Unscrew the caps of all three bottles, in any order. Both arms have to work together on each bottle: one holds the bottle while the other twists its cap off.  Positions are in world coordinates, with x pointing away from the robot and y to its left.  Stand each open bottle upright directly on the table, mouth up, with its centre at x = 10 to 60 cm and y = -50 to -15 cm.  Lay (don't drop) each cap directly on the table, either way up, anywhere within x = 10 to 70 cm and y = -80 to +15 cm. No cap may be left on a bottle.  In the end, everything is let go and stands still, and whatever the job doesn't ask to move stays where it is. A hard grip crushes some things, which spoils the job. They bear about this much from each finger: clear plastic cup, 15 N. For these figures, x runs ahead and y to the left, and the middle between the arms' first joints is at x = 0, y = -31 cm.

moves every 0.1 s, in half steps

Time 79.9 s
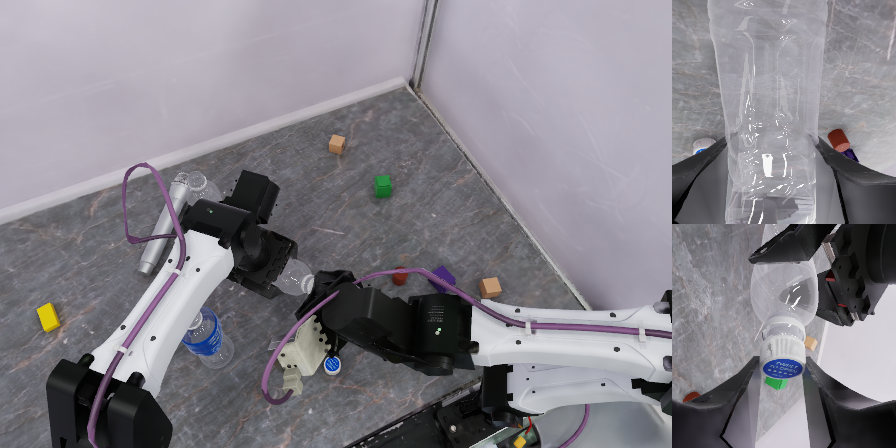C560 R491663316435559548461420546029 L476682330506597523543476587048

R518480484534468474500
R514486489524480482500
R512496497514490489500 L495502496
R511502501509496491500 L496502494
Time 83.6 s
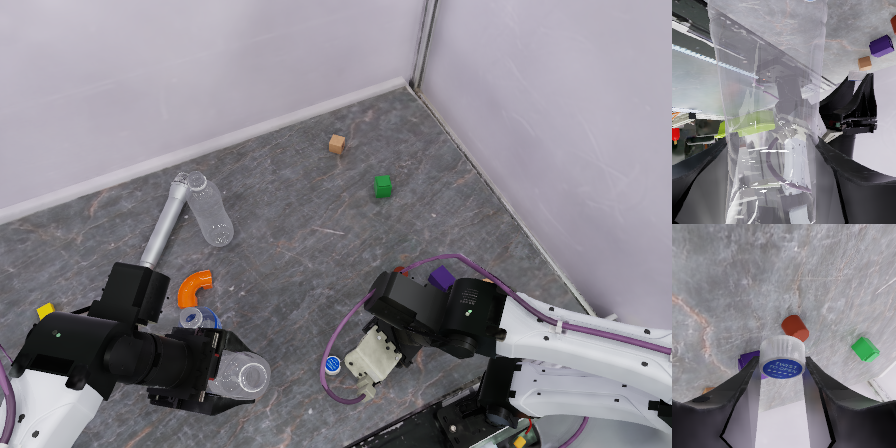C560 R525683313472592528434461564029 L469658279551586504514487598048

R551548482472512480500 L487536463487494463500
R551548480470512479500 L490546469487496461500
R552548478468510478500 L493550472489496457500
R546542477472508480500 L496540480495496460500
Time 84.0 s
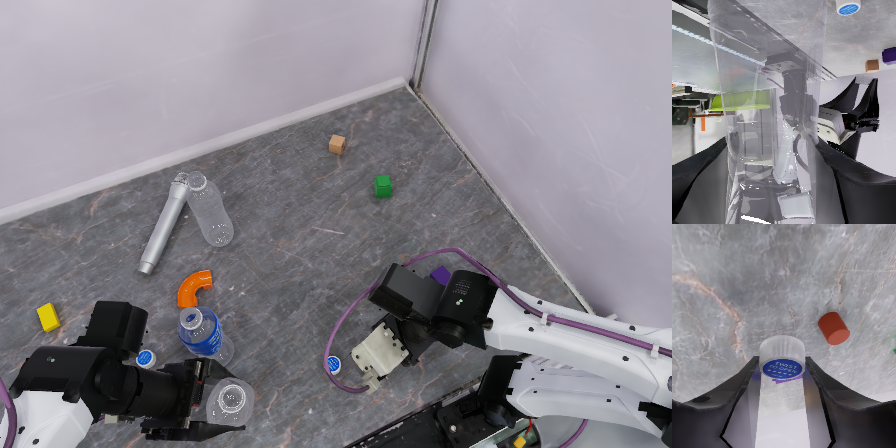C560 R532689312483596520436474572029 L465668272562578498506498600048

R551546475467510476500 L498542481495496460500
R552548474466510473500 L500538487499496460500
R547542476469508477500 L502530492500496467500
R541544473472506480500 L504530497499498473500
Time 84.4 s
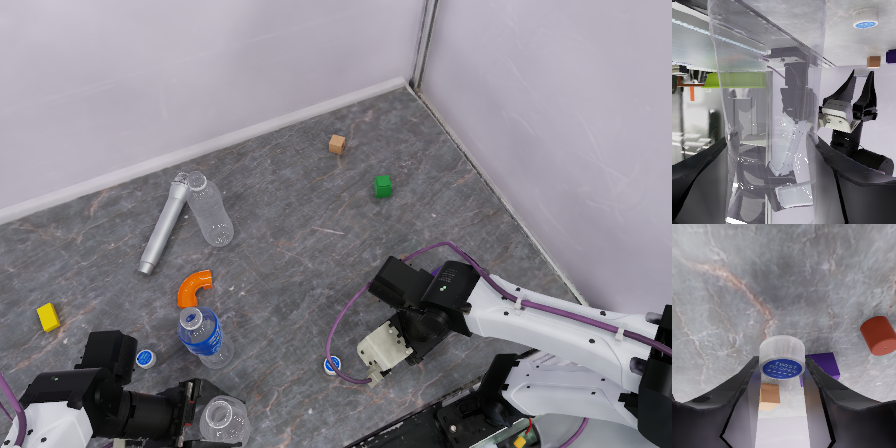C560 R538695311495599510438489578029 L464676268572569497502502600048

R532542473476504486500 L506522505504500478500
R526534477478504490500 L507516508504500482500
R517536482483504494500 L506518507502500486500
R506530487487502499500 L505514509503500488500
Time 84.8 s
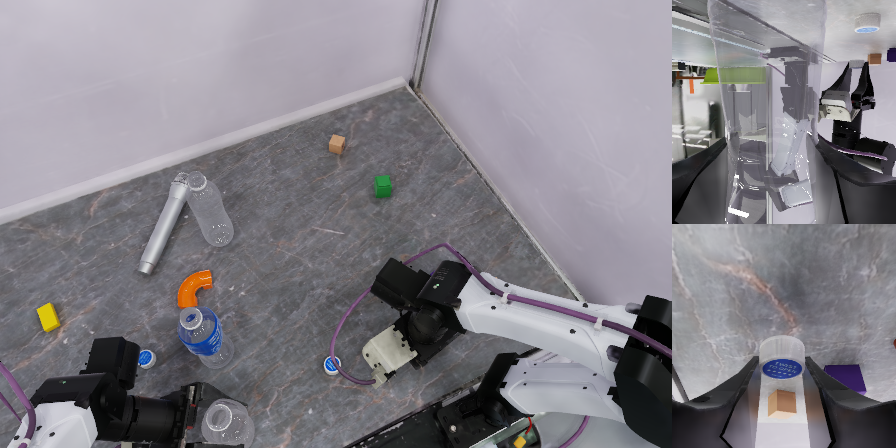C560 R542700309500600504439497579029 L464679268575567498502501600048

R501532487489502499500 L506516507503500488500
R501524489489502499500 L505512504501500489500
R501522489491502500500 L504510506501500489500
R501520489492502503500 L504508506501500489500
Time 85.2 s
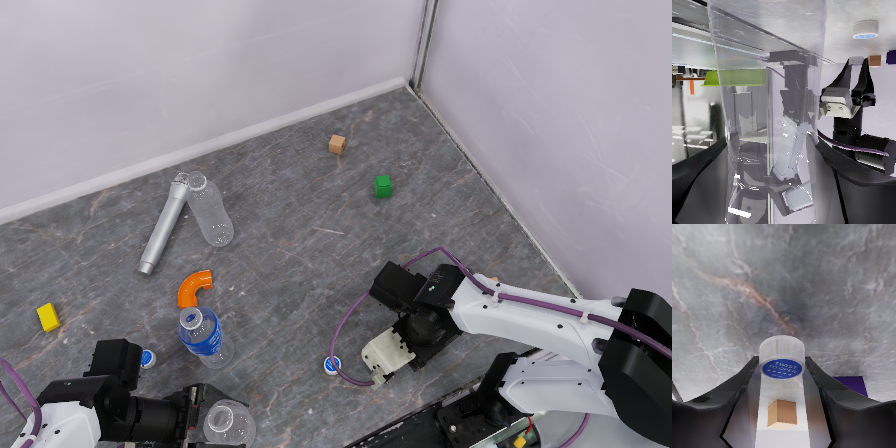C560 R542703310501600504439497579029 L464682268575566499502500600048

R503524488491502500500 L505512504499500488500
R504526486491502500500 L505512503498500490500
R503524488491502500500 L505512504498500490500
R502518490491502500500 L505506504500500491500
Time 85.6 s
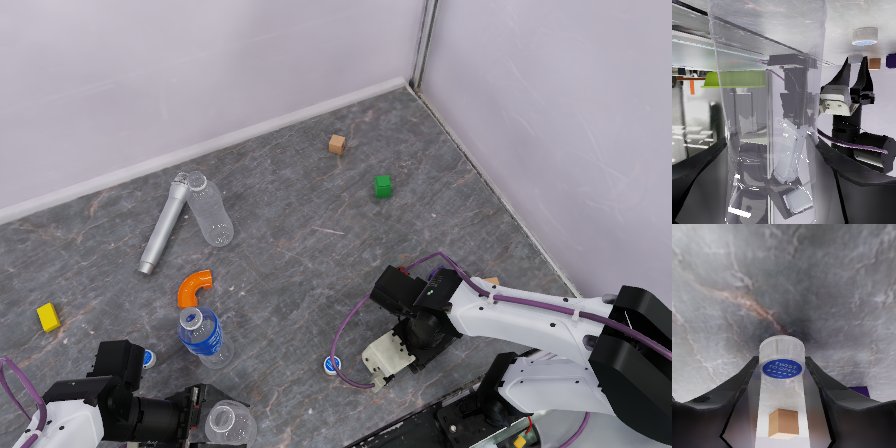C560 R542706309501600504439497579029 L464684268575566499502500600048

R501510489491502500500 L505502503500500491500
R501508489491502500500 L504500502498500490500
R503506488491502500500 L504500502498500490500
R503506488491502500500 L504500502498500490500
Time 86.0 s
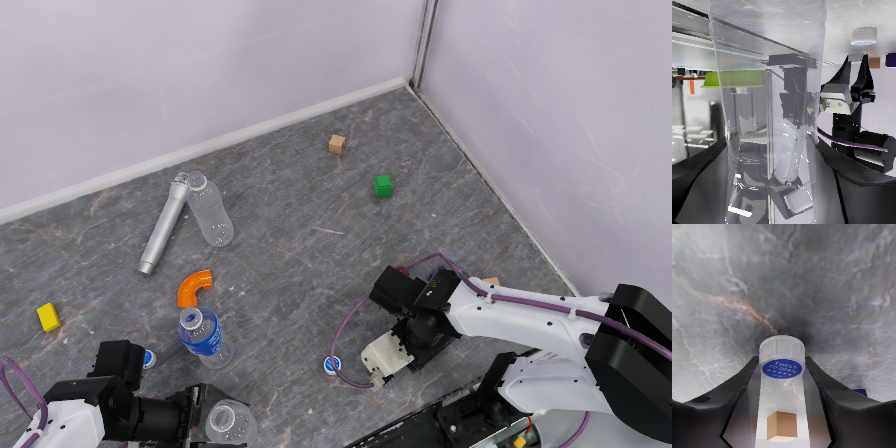C560 R541707310500600504439497579029 L464684269575566499502499600048

R504506486489502499500 L504500502498500490500
R506504487490500498500 L504500500499500493500
R505502489492500498500
R503500493
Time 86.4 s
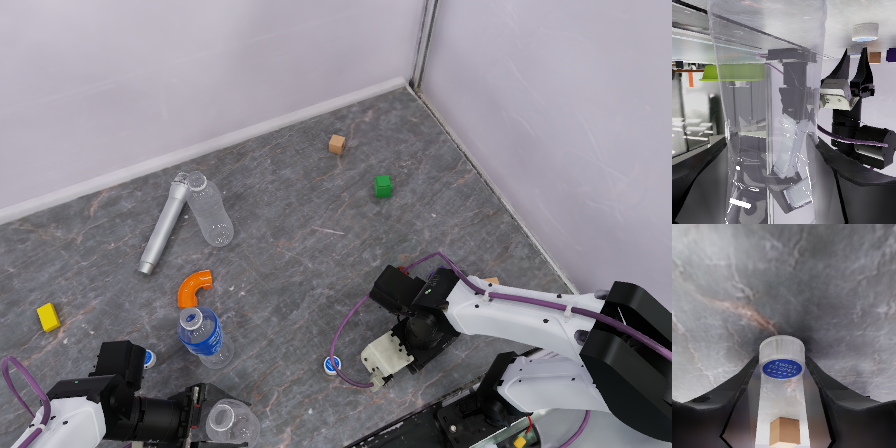C560 R541707309500600501439499580029 L464684269578563499502500600047

R502498496
hold
hold
hold
